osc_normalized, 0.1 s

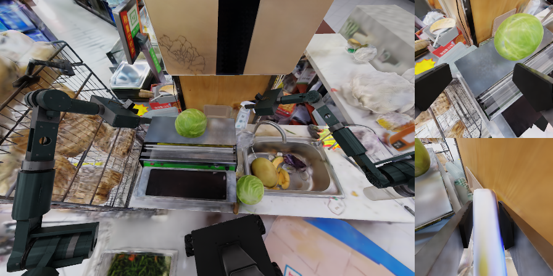R 802 -245 246, 58 57 -58, 70 -72 -1, 27. L 760 284 360, 39 -48 -79, -78 -63 0, 79. Base. Camera 325 88 806, 50 -10 -86, -23 -97 -3

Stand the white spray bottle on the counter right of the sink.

[-0.064, -0.099, 0.045, 0.008, -0.010, -0.022, 1.00, 0.000, 0.000, 0.000, 0.000, 0.000, 0.000, -1.00, 0.000, 0.000, 0.000]
